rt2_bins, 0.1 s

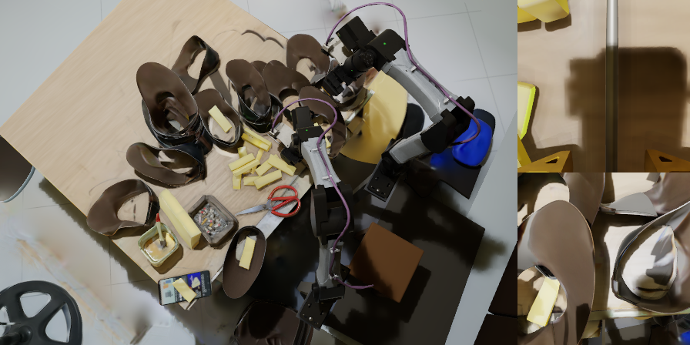R 286 -323 218, 30 -7 -95, -22 -98 0, 92. L 307 -108 20, 20 -3 -98, -17 -99 0, 33. Camera 199 292 1251, 13 -22 -97, -86 -51 0

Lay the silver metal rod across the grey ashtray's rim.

0 128 128 128 128 128 128 1 128 128 127 128 128 128 167
